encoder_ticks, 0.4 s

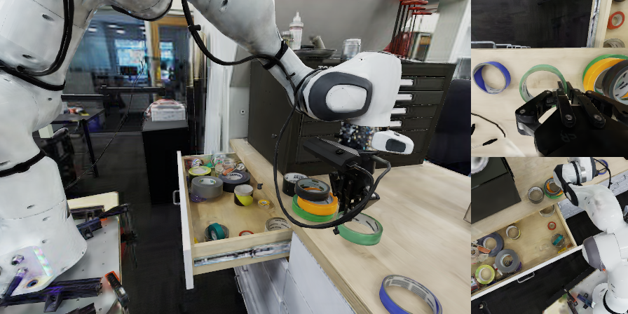R joints -15 34 -8 -97 4 131 -12, 623 -262 66, -2 -3 -100, 23 97 -3, 9. Camera 181 -546 380, 43 83 -36, 89 -45 2
1872,2433,1957,948,2090,3535,1914,9

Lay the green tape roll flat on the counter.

1848,2460,1971,950,2115,3566,1873,0
